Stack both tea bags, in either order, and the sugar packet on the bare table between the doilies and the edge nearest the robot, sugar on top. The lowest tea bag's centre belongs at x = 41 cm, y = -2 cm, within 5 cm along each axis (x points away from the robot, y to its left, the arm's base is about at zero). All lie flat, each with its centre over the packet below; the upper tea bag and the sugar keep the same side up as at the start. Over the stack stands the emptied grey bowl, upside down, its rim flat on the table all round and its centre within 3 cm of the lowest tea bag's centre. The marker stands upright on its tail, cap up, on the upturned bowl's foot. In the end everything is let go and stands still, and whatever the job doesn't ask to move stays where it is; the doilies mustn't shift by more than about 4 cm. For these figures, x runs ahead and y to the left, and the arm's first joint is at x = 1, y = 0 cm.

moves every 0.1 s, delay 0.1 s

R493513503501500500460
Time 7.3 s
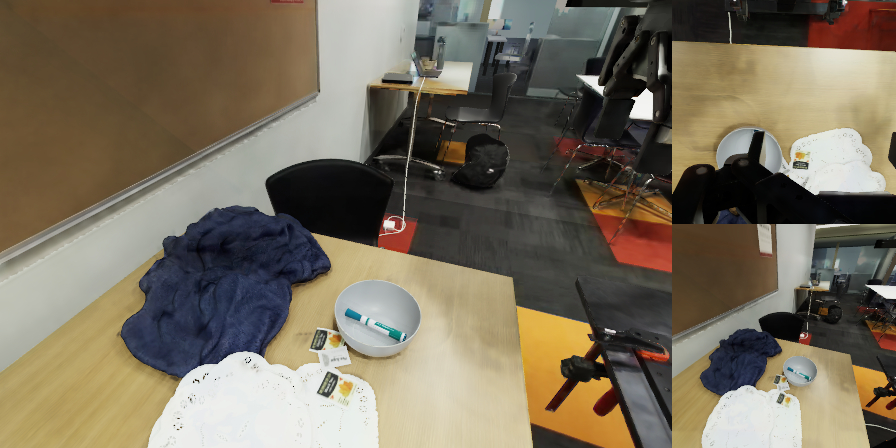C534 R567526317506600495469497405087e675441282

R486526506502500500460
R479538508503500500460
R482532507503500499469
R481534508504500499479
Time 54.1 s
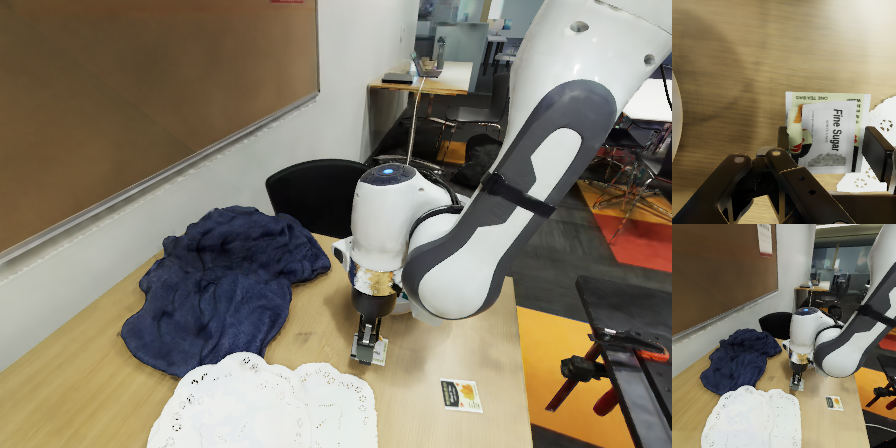C534 R522630340500600498477498403056e591474321

R560486479502495499500
R560486479502495499500
R559486479502495500500
R558485480502495500500
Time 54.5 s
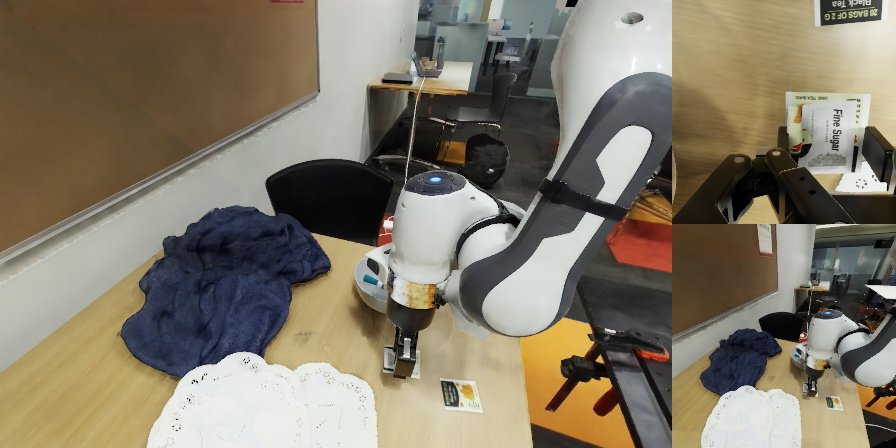C534 R536629334500600498481498402056e595469319

R558489480502494500500
R554492480502495500500
R549494482502495500500
R540495485502496500500
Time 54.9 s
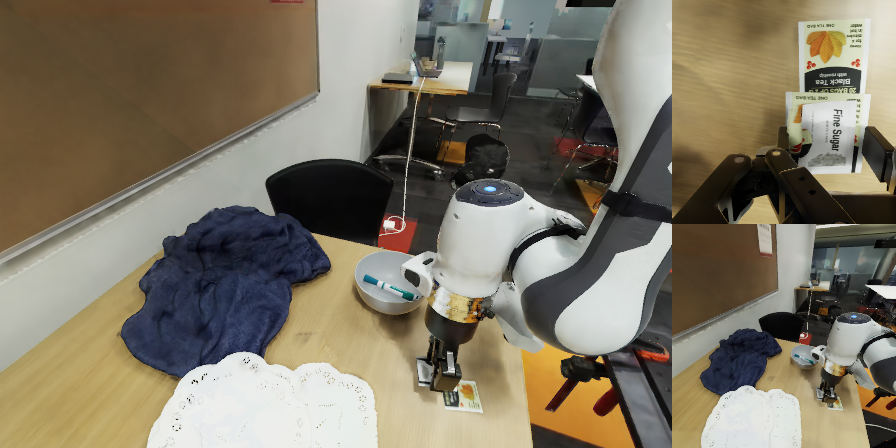C534 R550630329500600498485498401056e597465317

R529499490502497500500
R520503494
R514505496
R510507497
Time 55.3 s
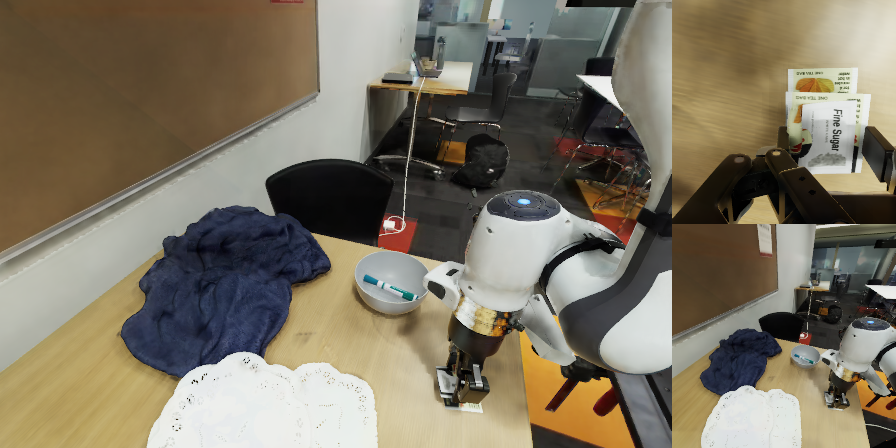C534 R555631326500600499487499401056e596465316

R509509498
R508509498
R507508499
R506507500
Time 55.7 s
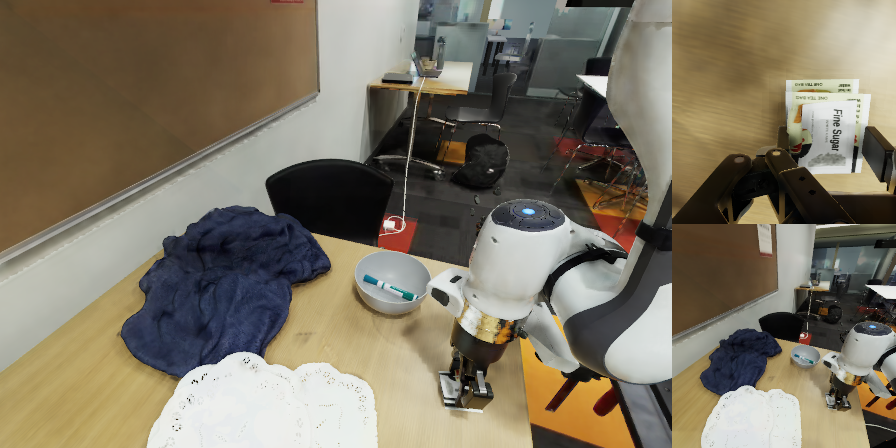C534 R557634326500600499488499401056e594467316

R504506500
R503505501
R502504501
R502502501
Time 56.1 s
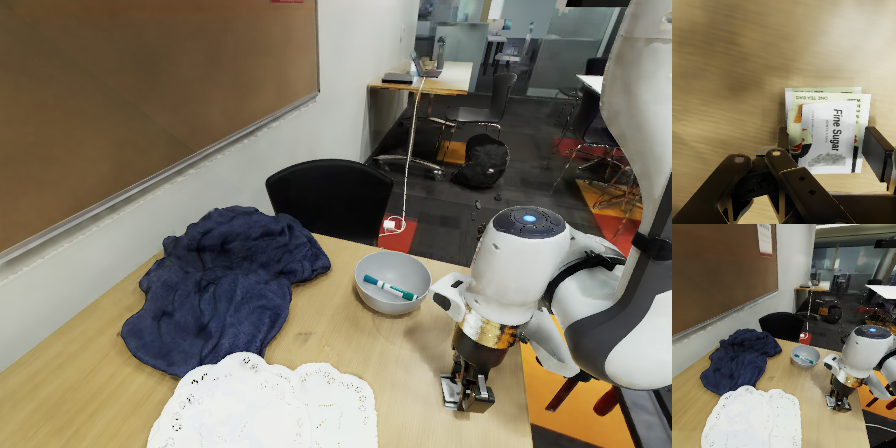C534 R558636326500600499488499401056e593469316

R502501501
R502500500
R502499500
R502499500
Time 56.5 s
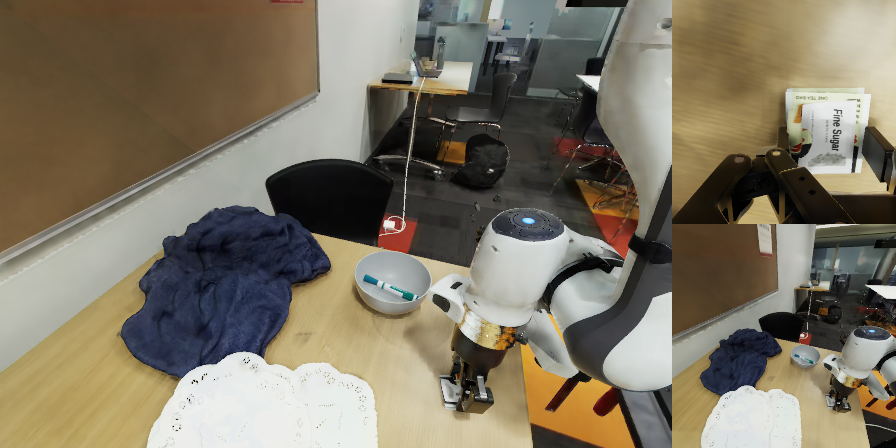C534 R558637326500600500489500401056e592469316

R502499499
R502499499
R502499499
R502499499
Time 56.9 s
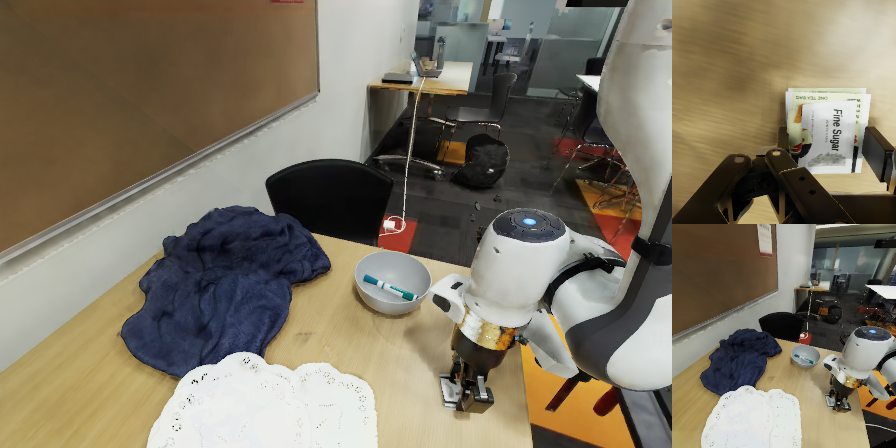C534 R558637326500600500488500401056e592469315

R502499499
R502499499
hold
hold
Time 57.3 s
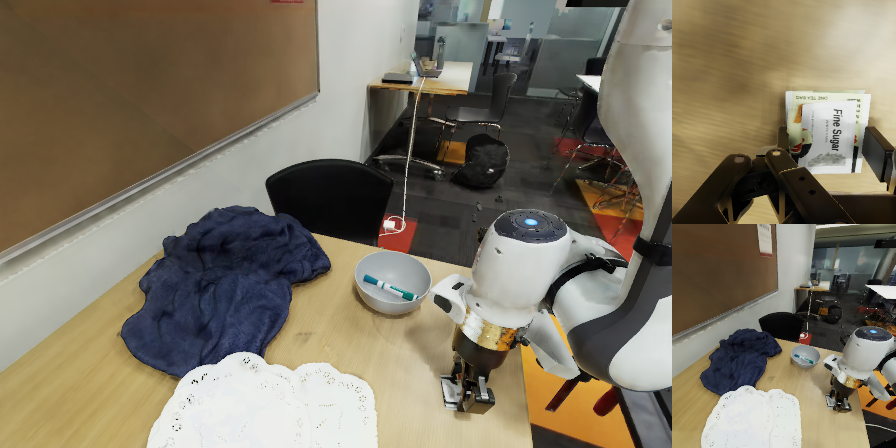C534 R558637326500600500488500401056e592469315

hold
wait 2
R499498500500499500514
R499497500500499500514
R498483503500500500511
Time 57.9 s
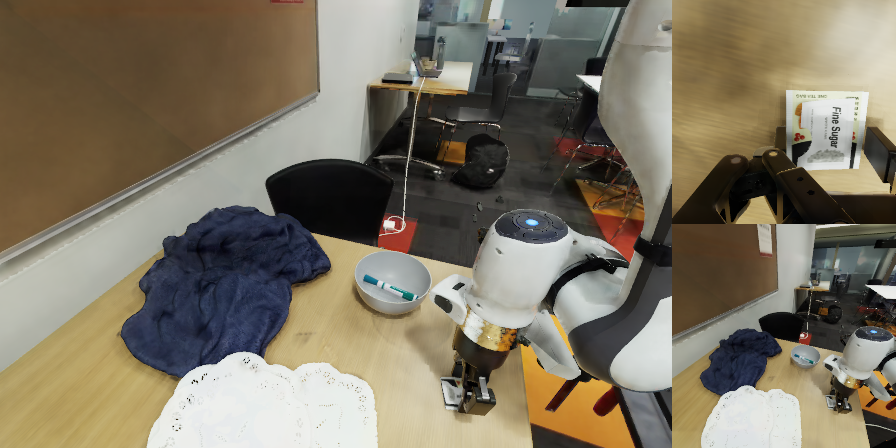C534 R558637326500600500488500401069e593468315

R497470506
R492458522500504499500
R489451537499508499500
R486455544499510499500
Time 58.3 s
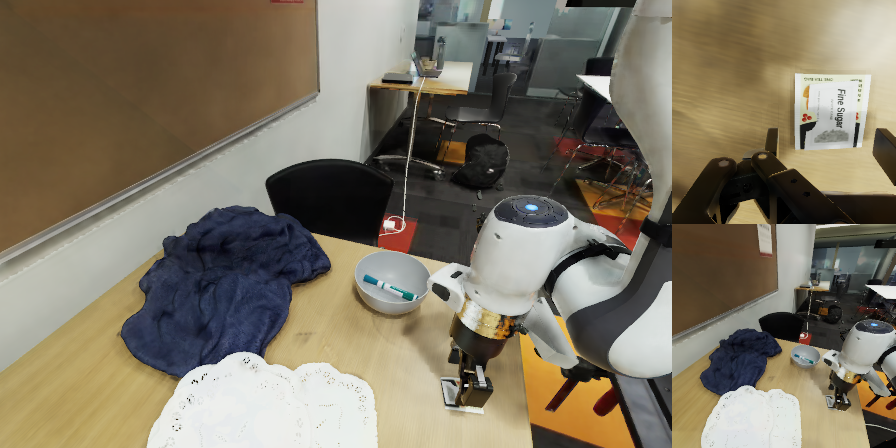C534 R555629330499600501485501401070e598464316

R485463547499510499500
R484472543498508498500
R487484526497505498500
R485486524497504498475
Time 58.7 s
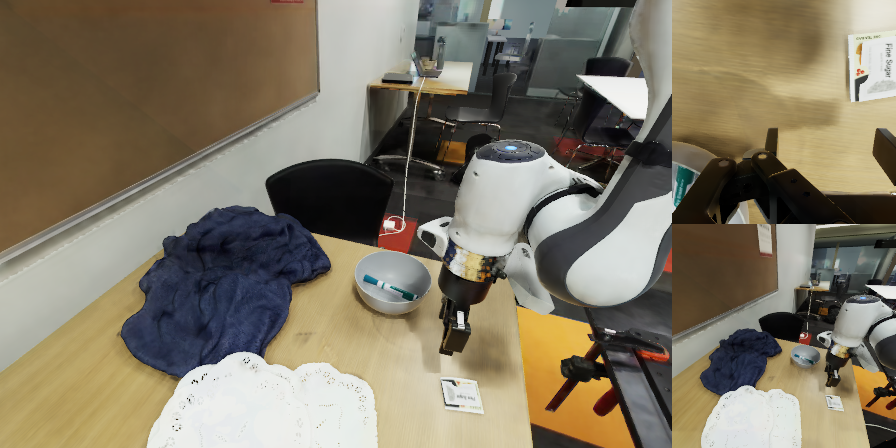C534 R552619345499600502474502403070e606458320

R484486526497505499475
R482483533497506499479
R486486525497504499489
R485488528497504499500
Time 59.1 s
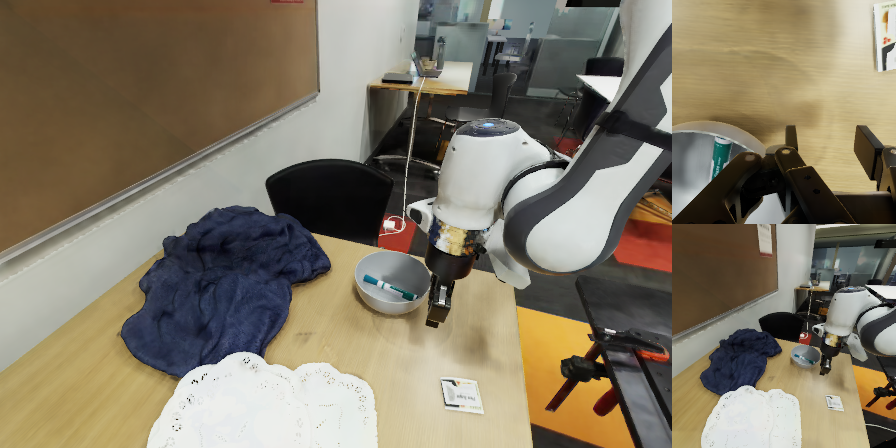C534 R548615354499600502468502405045e608458322

R483490529497505499500
R480491535497506499500
R477498539496507499500
R477507541496507499500
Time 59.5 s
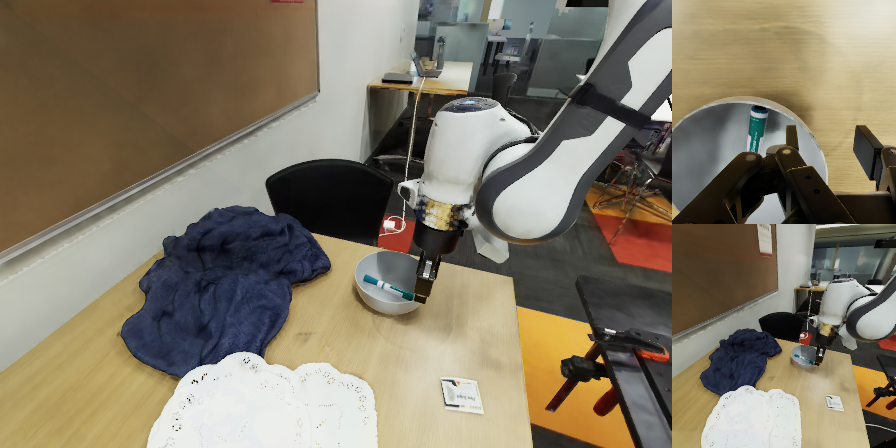C534 R544611364500600503461503408045e609459324

R478514538496506499500
R481517530496505500500
R483518525496504500500
R484517520496503499500
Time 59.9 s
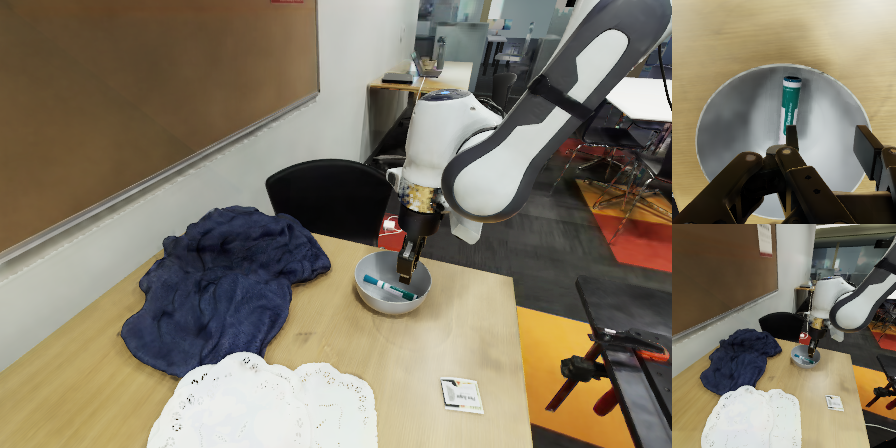C534 R540612375499600503454502411045e607463328

R486514517496503499500
R487513514496502499500
R489511512496502500500
R490510510497502500500
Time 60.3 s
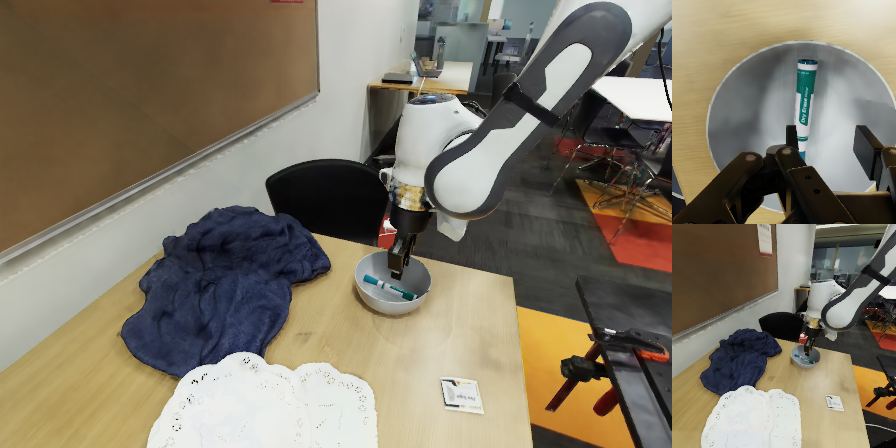C534 R537615380500600503452502412045e605466331

R491510509497502500500
R491510508496501499500
R491510507496502499500
R492509505496501499500
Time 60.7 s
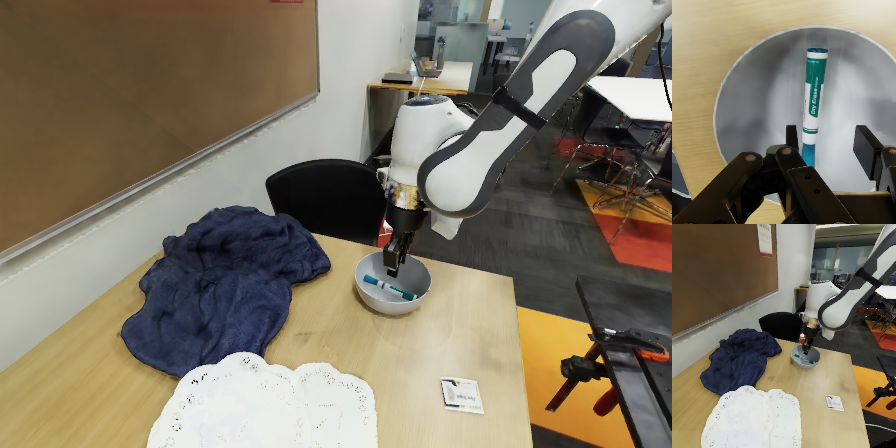C534 R536616383500600503451502413045e604468333

R493508503496501500500
R495507500496501500500
R496506499496500500500
R496505498497500500500
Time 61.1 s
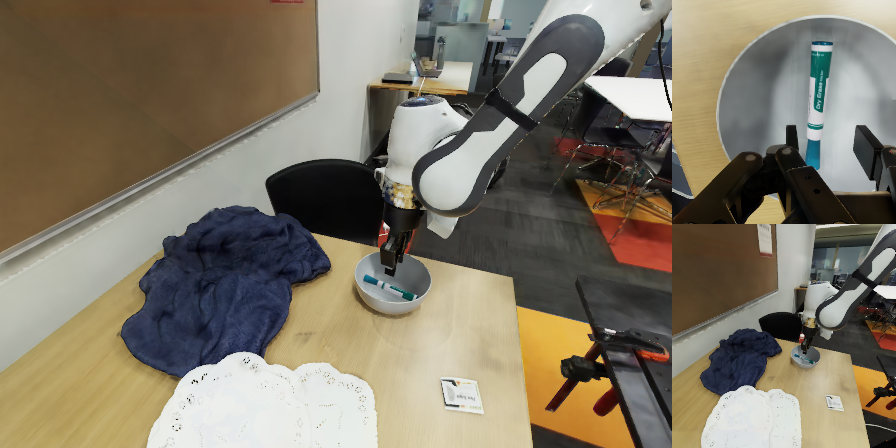C534 R536616384500600503450502414045e603470333

R495505498497500500500
R495505498497499500500
R496504498
R497503498
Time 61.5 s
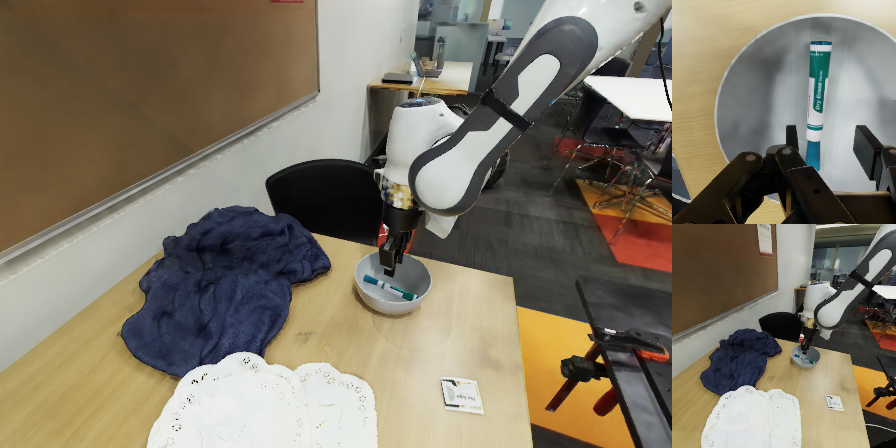C534 R535617384500600501449501414045e603470334

R498501498
hold
hold
R501498500
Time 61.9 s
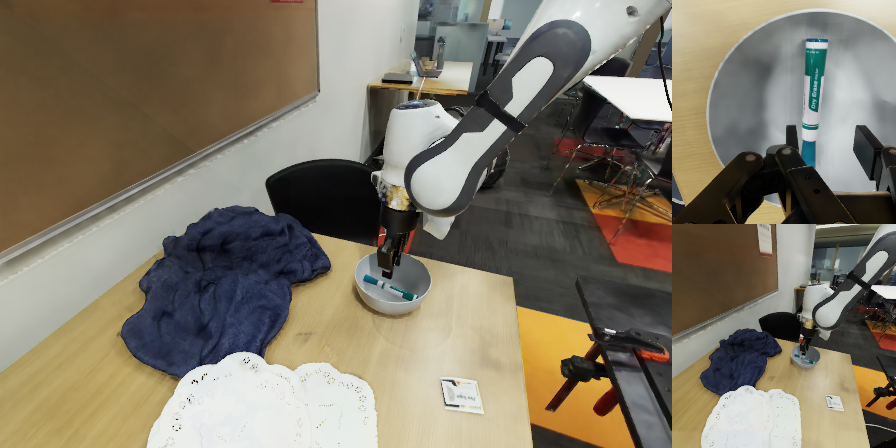C534 R534618384500600500450500413045e602471334

R501499500
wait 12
R502512500500502500500
R502523501
R502531502500503500500
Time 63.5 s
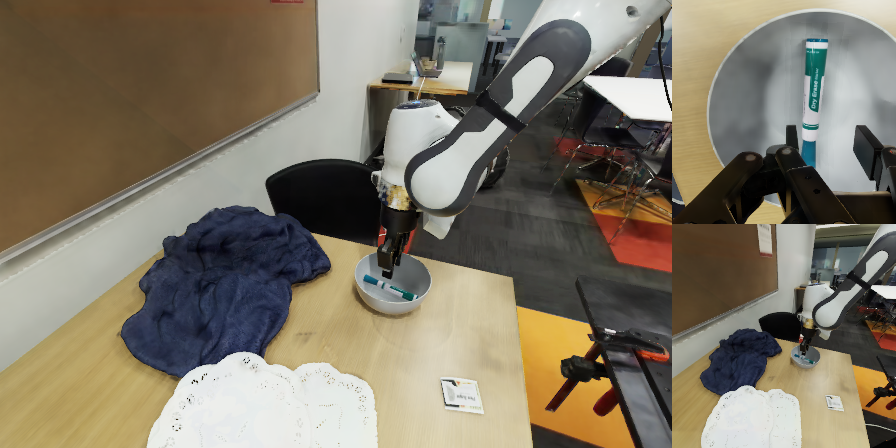C534 R535619383500600499450499413045e602472335

R500528503501503500500
R497527506501503501500
R495525508502503501500
R494523509502503501500
